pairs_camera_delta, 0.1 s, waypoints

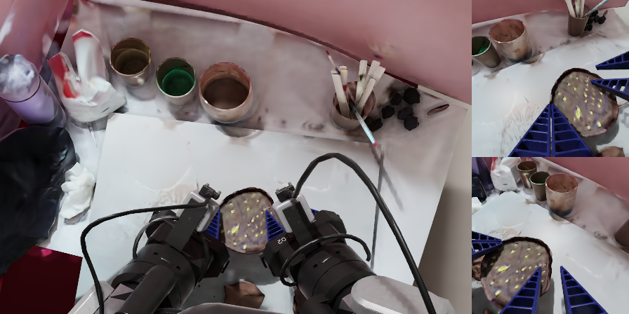R 63 79 1162, -40 -48 78, 86 -50 13, 28. L -31 82 1158, 41 -47 78, 84 52 -12, 4. Camera 1230, 0 -24 -97

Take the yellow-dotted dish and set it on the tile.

R: position x=+0 y=+0 z=-1 rotation rx=+0.1 ry=-0.4 rz=+0.6 grip=-28 | L: position x=+0 y=+0 z=+0 rotation rx=+0.2 ry=+0.0 rz=-0.3 grip=-4
